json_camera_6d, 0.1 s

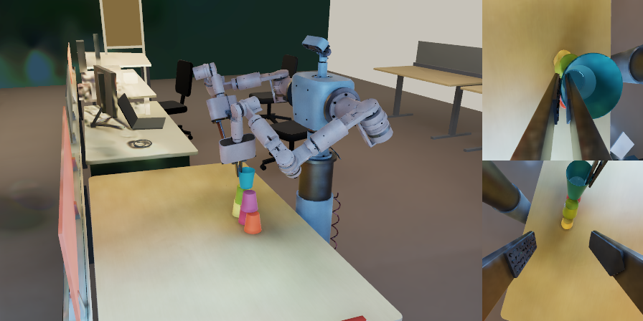R -48 -114 2021, 25 97 -1, -82 20 -54, 74. L -10 53 1875, 3 75 66, 95 -22 22, 5. Camera 932, 0 -94 -34
{"right": {"position": [-0.048, -0.114, 2.021], "rotation": [0.519, -0.146, -0.842, -0.818, 0.202, -0.539], "gripper": 0.074}, "left": {"position": [-0.010, 0.053, 1.875], "rotation": [-0.309, -0.620, 0.721, 0.951, -0.223, 0.216], "gripper": 0.005}}

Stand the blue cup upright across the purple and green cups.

{"right": {"position": [-0.048, -0.114, 2.022], "rotation": [0.518, -0.146, -0.842, -0.818, 0.203, -0.539], "gripper": 0.072}, "left": {"position": [-0.010, 0.056, 1.876], "rotation": [-0.312, -0.618, 0.722, 0.950, -0.226, 0.217], "gripper": 0.000}}
